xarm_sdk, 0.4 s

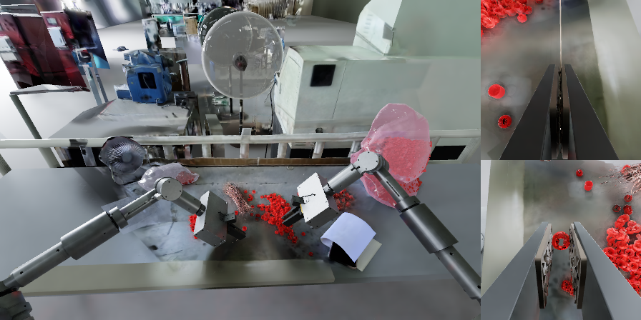R 565 -150 116, 1 61 -79, 100 -5 -3, 11. L 548 1 65, 0 -71 -71, -100 0 0, 0. Base. Camera 80 3 694, 82 0 -58, 0 -100 0
right.set_servo_cartesian([564.7, -150.0, 116.4, -178.2, -37.8, 85.9])
right.set_gripper_position(120)
left.set_servo_cartesian([547.7, 0.5, 64.9, -179.9, -45.0, -90.0])
left.set_gripper_position(2)
base.move(0.0, 0.0, 0.0)

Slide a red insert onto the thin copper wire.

right.set_servo_cartesian([543.4, -121.5, 136.5, -179.5, -44.6, 89.9])
right.set_gripper_position(63)
left.set_servo_cartesian([547.6, 0.6, 64.8, -179.9, -45.0, -90.0])
left.set_gripper_position(0)
